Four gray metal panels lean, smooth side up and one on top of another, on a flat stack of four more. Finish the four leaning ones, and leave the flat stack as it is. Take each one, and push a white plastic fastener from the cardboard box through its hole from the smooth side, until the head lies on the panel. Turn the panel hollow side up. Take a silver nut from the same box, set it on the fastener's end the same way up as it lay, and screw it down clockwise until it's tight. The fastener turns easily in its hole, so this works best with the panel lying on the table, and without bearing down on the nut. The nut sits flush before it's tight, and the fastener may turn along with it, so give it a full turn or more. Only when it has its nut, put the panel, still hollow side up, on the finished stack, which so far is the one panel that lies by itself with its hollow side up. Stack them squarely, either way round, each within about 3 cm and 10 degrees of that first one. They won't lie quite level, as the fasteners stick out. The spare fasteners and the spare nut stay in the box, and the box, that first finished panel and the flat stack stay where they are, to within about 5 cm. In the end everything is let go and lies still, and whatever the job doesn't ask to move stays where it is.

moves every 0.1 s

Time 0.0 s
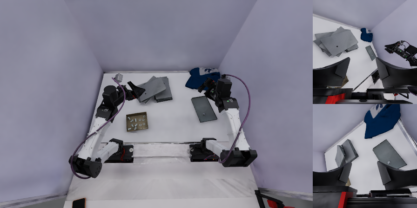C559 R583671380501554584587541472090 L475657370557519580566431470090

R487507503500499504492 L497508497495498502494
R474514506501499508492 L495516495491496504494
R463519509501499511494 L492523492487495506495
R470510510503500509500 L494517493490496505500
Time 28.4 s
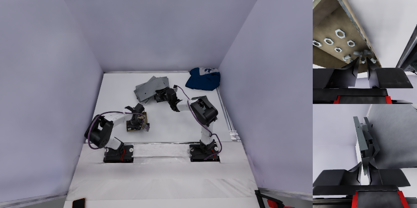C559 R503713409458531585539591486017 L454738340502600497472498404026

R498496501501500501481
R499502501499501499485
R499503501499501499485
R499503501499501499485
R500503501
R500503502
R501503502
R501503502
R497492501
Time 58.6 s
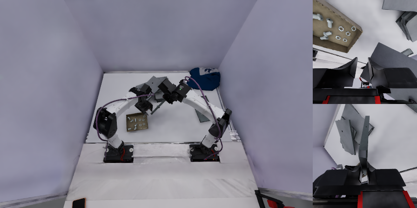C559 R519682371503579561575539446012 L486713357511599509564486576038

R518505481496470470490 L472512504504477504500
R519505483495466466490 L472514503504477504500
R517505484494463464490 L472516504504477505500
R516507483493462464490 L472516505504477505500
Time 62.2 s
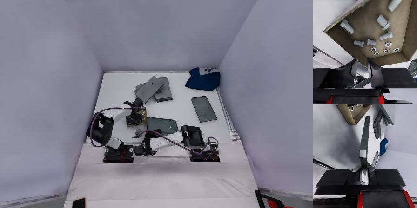C559 R504717326503552586523416550012 L469734344500600500526500597034

R532490500509493469490 L500500494
R532491500509493469490 L499501495
R532490501508493470490 L498501496
R532488502508494471490 L498501497
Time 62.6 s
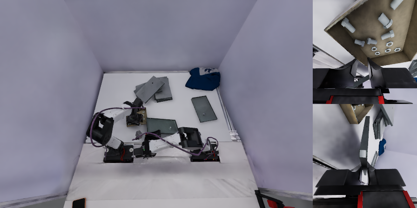C559 R504719325503549587520415548012 L469734343500600499526501597034

R532487502507495472490 L498501497
R532486503507495472490 L499501498
R532486503506495472490
R532486503506495472490
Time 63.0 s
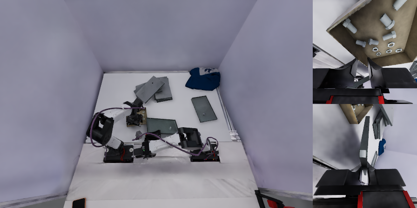C559 R504719325503549587520414547012 L469734343500600498526502597034

R532486503506495472490
R531485503506495472490
R528484503505495474490
R524482503504496478490
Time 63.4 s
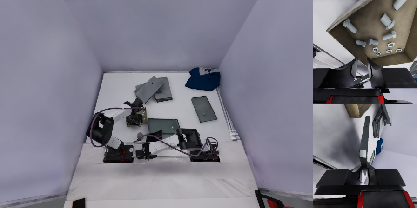C559 R507720325506546589511412545012 L469734343500600498526502597034

R520482504504497481490
R517483504503498484490
R515486503502499487490
R512489502501500490490
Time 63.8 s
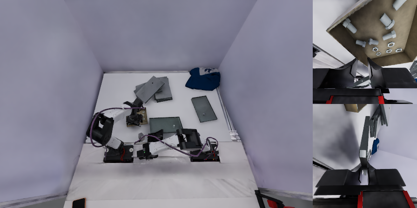C559 R510717326508543590501410543012 L469734343500600499526501596034

R510492501500500493490
R507494500500500495490
R505496500
R503497500
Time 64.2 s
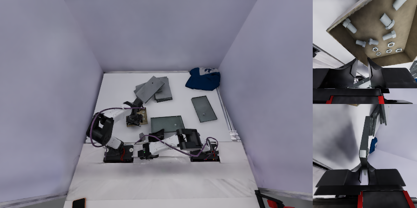C559 R511716326510542590496410542012 L469734343500600499526501596034

R501498499
R501499499
hold
hold
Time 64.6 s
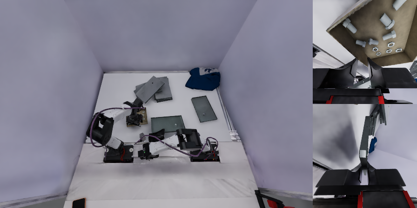C559 R512716326511542590495410542012 L469734343500600499526501596034

hold
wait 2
R499507500 L499485505500498500500
R499514500 L498471509500496500500
R499519500 L498462512500495500500
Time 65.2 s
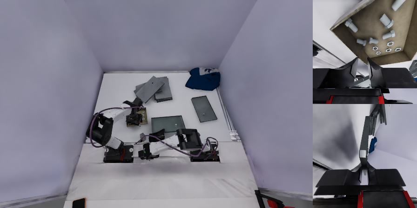C559 R513716326511542590495410542012 L468731344500600498525502597034

R497526499 L497461522501491500500
R496532499 L495467525499487500500
R496536499 L492480528498484501500
R497539499 L492491530497483501500
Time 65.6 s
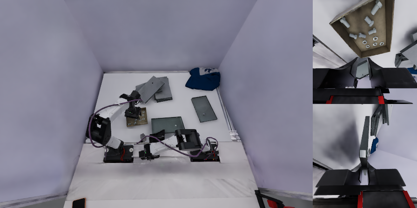C559 R513721326510542590496410542012 L467721353501600502516498599034

R497539499 L493507530496483501500
R497537499 L494516533496482501500
R497532499500501500514 L496527531498484501500
R497529500 L498535530500486500500
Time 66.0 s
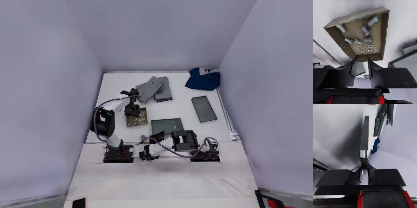C559 R512727326510542590496409542018 L464726359499600496502504600034

R498525500 L500535527502488499500
R498526500 L500526520503491499500
R498527500 L501517513502494499500
R498527499498501501506 L502508509502496499500
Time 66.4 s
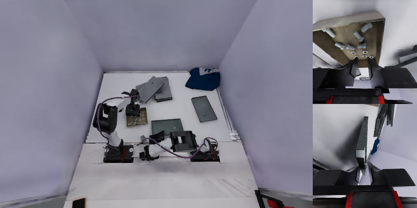C559 R512729326510541591495409541026 L464733363500600498497502600034

R499526499498501501506 L501506506501496500500
R500524496498502501505 L500506504500496500500
R500522493 L500506503499496500500
R500521488 L500506502499497500500
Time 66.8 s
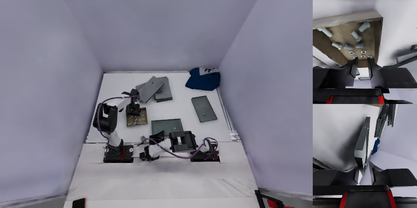C559 R512731326509541591495409541032 L465733364500600499495501600034

R500520483 L500505501
R500518479498502501500 L500502501
R500517478498503502500
R500517481497504502500
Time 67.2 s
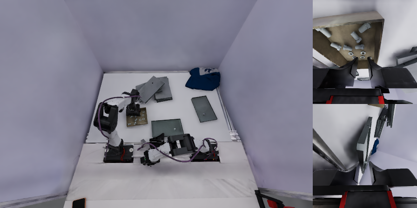C559 R512731321507539592493408539032 L464734365500600499493501600034

R501517483496505502500
R502518485496506502500
R503518485496506502500
R503519484495506501500
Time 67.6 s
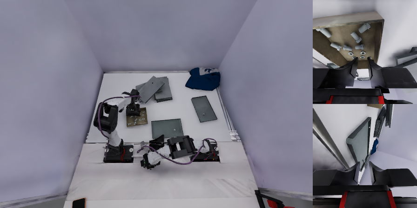C559 R512730318506538592493408538032 L464734365500600499493501600034

R504521484495506501500
R504522484495507502500
R504524487494507502500
R505524489494508502500
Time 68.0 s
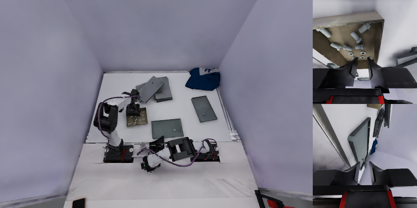C559 R511729316504537593492407537032 L464734365500600499493501600034

R505524491494508502500
R504524492494508502500
R504524492494508502500
R504525492493507502500
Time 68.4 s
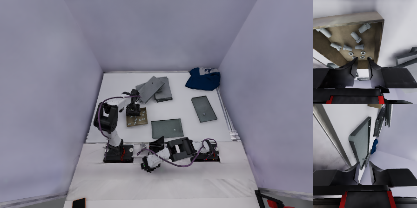C559 R512731315506537593493408538032 L464734365500600499493501600034

R504522493494507501500
R504516494495505501500
R501511496496504502500
R500506498497502502500
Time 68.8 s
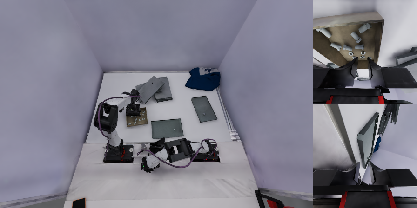C559 R513735314510541591495409542032 L464734365500600499493501600034

R499502499
hold
R499499501
R499498501
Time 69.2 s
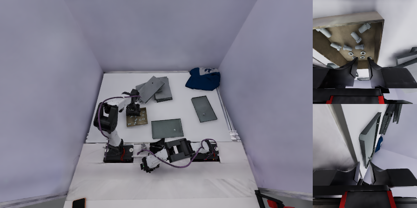C559 R513736313511542590496410543032 L464734365500600499493501600034

R499498501
R499497501
R499497501
R499498501
R499498501
R499498501
R500498501
R500498501
R500498501
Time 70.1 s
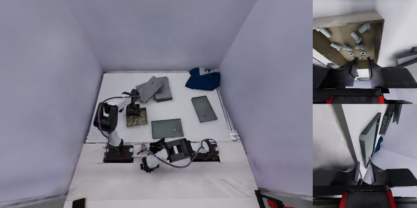C559 R513736313511543590496410543032 L464734365500600499493501600034

R500498501
hold
R491489503499499503494 L500504500
R481480506496498506494 L501509501500501500500
R471477508494497509480 L501512500
R465478510492497512483 L501514499
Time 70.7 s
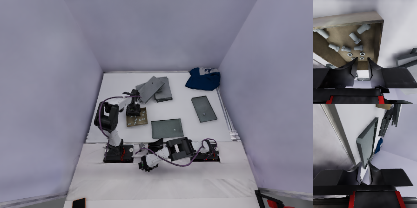C559 R509733314508546588497411546017 L465736365500600499493501600034

R466483510493497512488 L500513498
R473490508494497509500 L500511497
R477497506495497507489 L500508497
R479499505496497507489 L500505497
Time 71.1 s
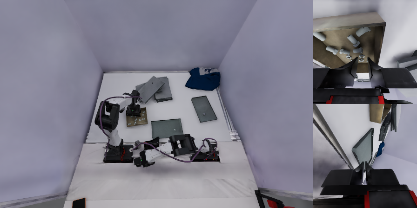C559 R502730316503551586501414551002 L465738366500600499493501600034

R480498504495498508495 L500504497
R481497503495499509500 L500504496
R481496503495499509500 L500503496
R482496502495499509500 L500502497
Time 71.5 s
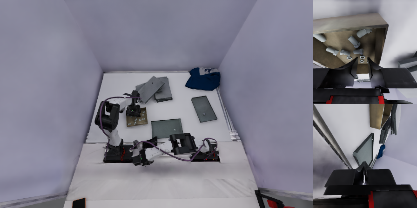C559 R498731318499553585502415553000 L465739365500600499493501600034

R482497502495500509500
R484498502495500508500
R487498501495501508500
R490498500496501507500
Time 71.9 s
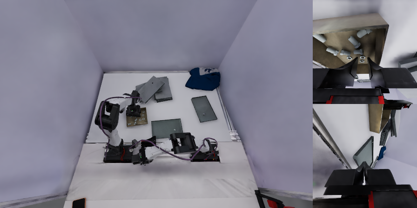C559 R496731319497554584503416554000 L465739365500600498493501600034

R492497499496501506500
R493497498496501506500
R493497498496501506500
R493497498496501506500
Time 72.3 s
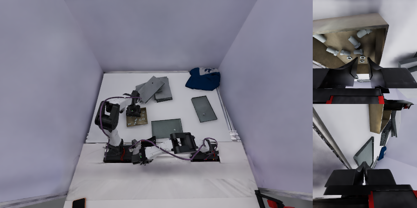C559 R495731318497555584504416555000 L465739365500600498493501600034

R494497499497501505500
R496497500498501504500
R498499500
hold
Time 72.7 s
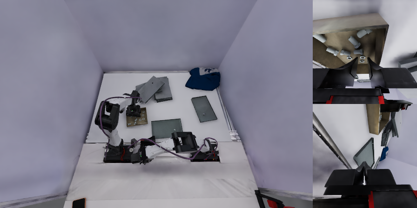C559 R494730318495556583508418556000 L465739365500600498493502600034

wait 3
L500501500
hold
L500503499499500501494
L500504500498500501494
L500503500498500501468
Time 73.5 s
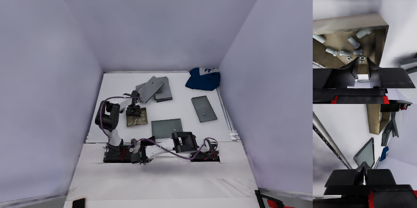C559 R494730318495556582508418557000 L465739365500600499493501600024

L500503500499500501472
L500503499498500501482
L499503498498500501482
L499502498498500501482
L502488497
L505473496498502501490
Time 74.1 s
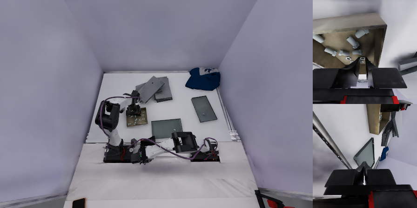C559 R494730318495556582508418557000 L465739365500600498493502600018

L506468496
L517462494500506500490
L527460488501509500490
L530461485502510499490
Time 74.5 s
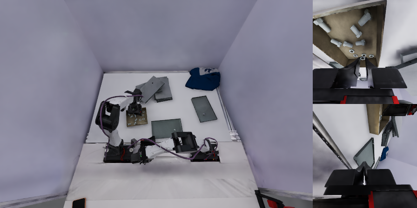C559 R494730318495556582508418557000 L469732363499600495500505600018

L534461485502511499490
L535464484502510499490
L535467484502510499490
L538471482502511499490
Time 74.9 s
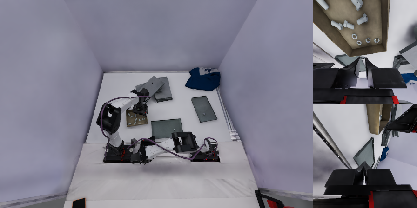C559 R494730318495556582508418557000 L480726358499600496514504599018

L539474482502511499490
L541476482502511499490
L531481487501508499490
L531488486500508500490
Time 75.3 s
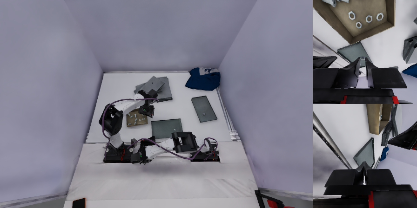C559 R494730318495556582508418557000 L492720353500600499528501596018

L532493485499508501490
L541493482500511501490
L533492486501508500490
L532494486501508500490
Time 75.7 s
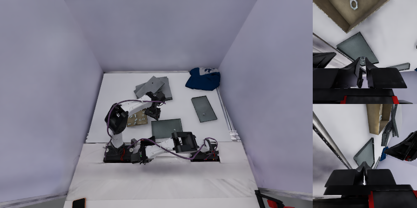C559 R494730318495556582508418557000 L502721348499600498540503592018

L532496486501508500490
L540499484501511500490
L534498486501509500490
R499503501 L533500486501509499490
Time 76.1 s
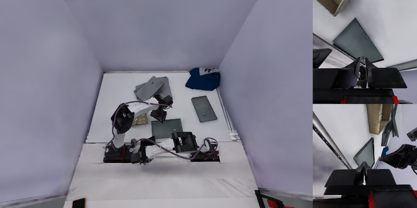C559 R494730318495556582508418557000 L512722344498600497550503587018

R498506501500501500500 L534500487501509499490
R497508501 L541502484501512499490
R498508501500502501500 L534501486501510499490
R497509501 L530503485501510499490
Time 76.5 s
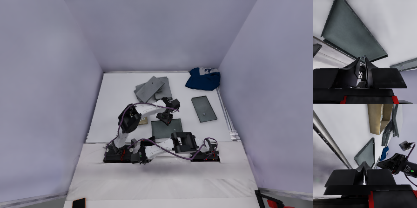C559 R494731318496556582508418557000 L523726339498600498558503581018

R497508502 L526502488501509499490
R497508502 L529501490502509498490
R498508502 L528501489502510498490
R498508502 L523500489501508499490
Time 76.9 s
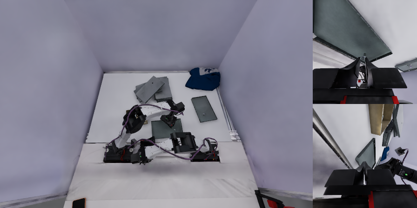C559 R494732318495556582509418557000 L529729336497600498565504576018

R499507502 L520498493502507498490
R500507502 L515496496502505498490
R500509502 L510495496501504499490
R500512502 L508493498501503499490
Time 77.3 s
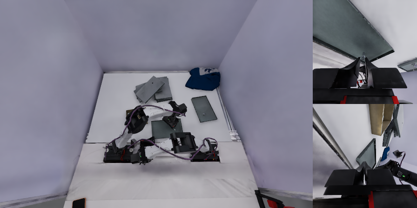C559 R493732318495557582510418557000 L532730335498600498568503574018

R500513502 L507493498
R501514502 L505493497
R502514503 L504493497
R502513503 L504494497
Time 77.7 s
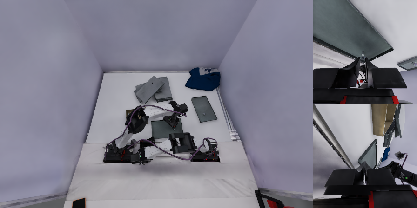C559 R493735318495557582510418557000 L534729335498600498569502573018

R503512503 L502496498
R504511503 L500498499
R505509503
R506508503
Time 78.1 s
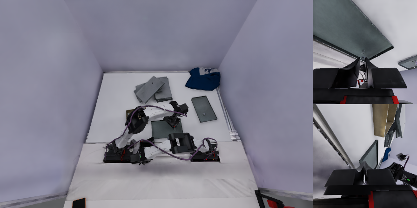C559 R492735318494557582511418557000 L534728334498600498569503572018

R506508503
R505508503
R505507503
R505505503
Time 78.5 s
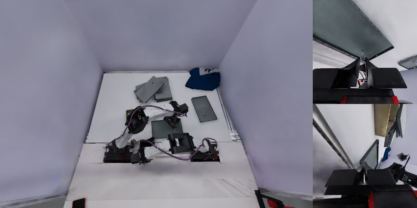C559 R493737318495556583510418556000 L534728334498600498569503572018

R503503501
R503503501
R503503501
R503503500
R503503500
R502503500 L504503500501499498490
R502503500 L506505498502499497490
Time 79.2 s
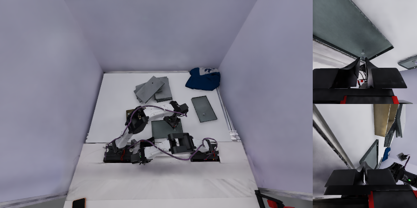C559 R493737318495556583510418556000 L534728335498600499569502572018

R503503500 L509506497502499496490
R502503500 L507506496502499497490
R502503500 L504508497501499497490
R503503500 L502510498
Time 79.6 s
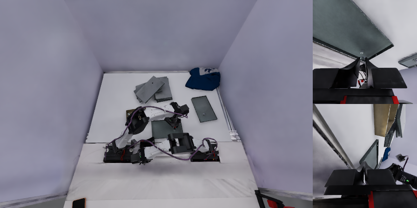C559 R493737318495556583510418556000 L536729334500600500570500571018

R502503500 L501512499
R502503500 L501509499
R502503500 L502507499
R502503500 L500506499
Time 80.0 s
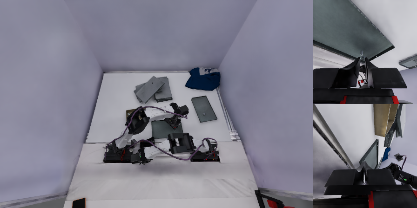C559 R493737318495556583510418556000 L536731334501600500570499571018

R503503500 L500505498
R502503500 L499505498
R503503500 L498505498
R502503500 L499504498
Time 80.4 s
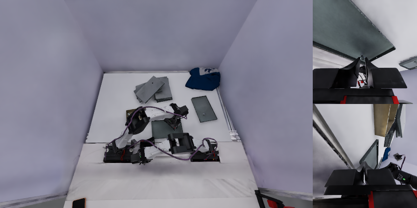C559 R493737318495556583510418556000 L535732334501600500570499572018

R502503500
R502503500 L502498500
R502503500 L501497499
R502503500 L500497499
